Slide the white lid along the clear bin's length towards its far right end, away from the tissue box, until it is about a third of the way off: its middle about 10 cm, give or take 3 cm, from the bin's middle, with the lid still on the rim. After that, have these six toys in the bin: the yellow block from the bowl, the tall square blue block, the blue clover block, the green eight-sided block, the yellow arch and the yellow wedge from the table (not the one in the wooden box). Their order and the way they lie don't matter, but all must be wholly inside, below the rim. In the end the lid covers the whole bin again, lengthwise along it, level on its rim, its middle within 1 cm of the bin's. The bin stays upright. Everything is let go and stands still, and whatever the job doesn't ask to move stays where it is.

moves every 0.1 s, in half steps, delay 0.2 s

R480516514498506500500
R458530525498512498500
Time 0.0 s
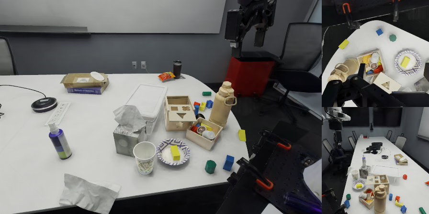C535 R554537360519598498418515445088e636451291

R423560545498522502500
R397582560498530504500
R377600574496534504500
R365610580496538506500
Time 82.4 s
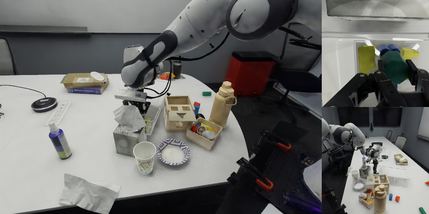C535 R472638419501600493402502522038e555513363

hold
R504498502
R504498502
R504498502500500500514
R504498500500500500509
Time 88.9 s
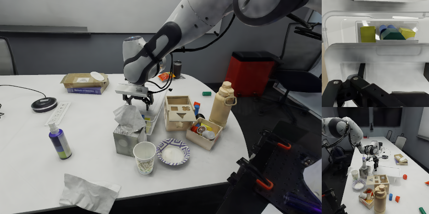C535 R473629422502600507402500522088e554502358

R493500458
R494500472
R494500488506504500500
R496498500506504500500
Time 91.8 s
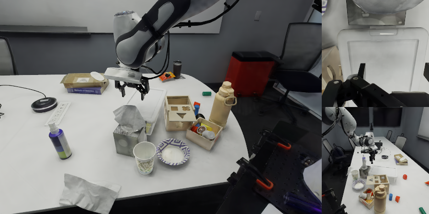C535 R469606414500599510403498524088e558486350

R512498488496498496500
R512498490
R510496490
R508496490
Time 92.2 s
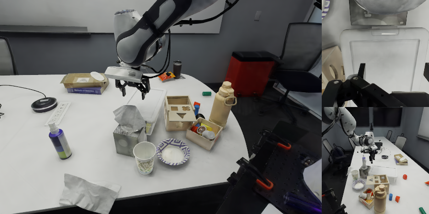C535 R470606414501600510403499524088e558485350

R504494492
R502496494
hold
hold
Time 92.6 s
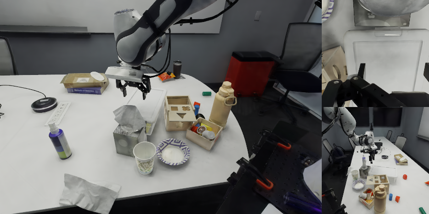C535 R471605413502600509403500524088e559485350

hold
hold
hold
hold
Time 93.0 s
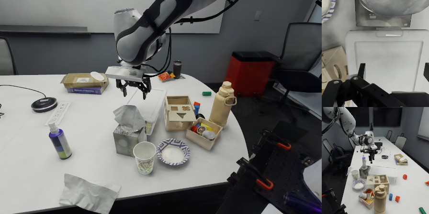C535 R472605412503600509403501523088e559484350

hold
hold
hold
hold
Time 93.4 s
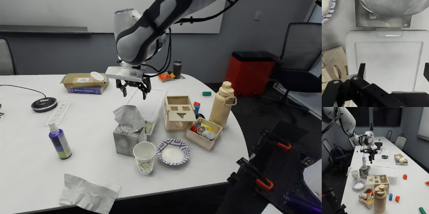C535 R471605412503600509403501523088e559484350

hold
hold
hold
hold
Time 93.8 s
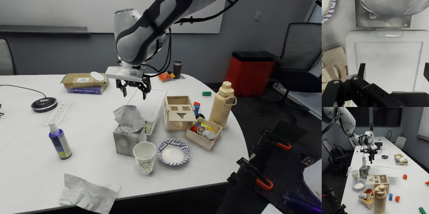C535 R471605412503600509403501523088e559484350

hold
hold
hold
hold
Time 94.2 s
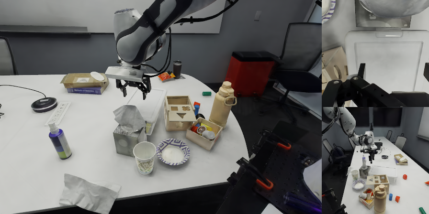C535 R471605412502600509403500523088e559484350

done
